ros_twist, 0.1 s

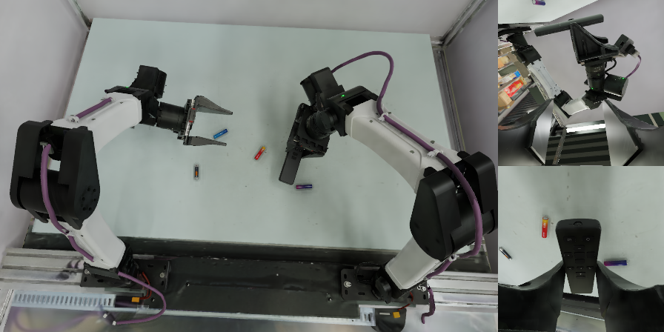R 313 -91 83, 21 22 -95, -24 -93 -27, 38. L 318 92 167, -3 -94 -34, 93 -15 33, 64. Camera -27 21 821, 36 1 -93, 5 -100 1

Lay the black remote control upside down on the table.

right_twist: {linear: {x: -0.008, y: 0.075, z: 0.065}, angular: {x: 0.07, y: -0.66, z: 1.11}}
right_gripper: {position: 0.000}
left_twist: {linear: {x: -0.002, y: 0.003, z: 0.001}, angular: {x: 0.00, y: 0.00, z: 0.00}}
left_gripper: {position: 0.064}
